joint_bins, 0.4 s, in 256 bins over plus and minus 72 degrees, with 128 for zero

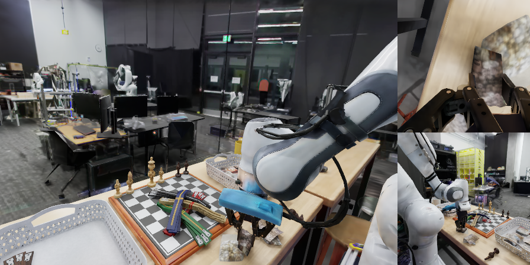R joints -1 -31 21 -174 19 144 73, 281 76 31, -1 1 -100, 94 33 -1, 31. Camera 58 498 443, 70 -67 -24, -68 -73 6

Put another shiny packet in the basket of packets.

118 128 110 147 110 109 99 0
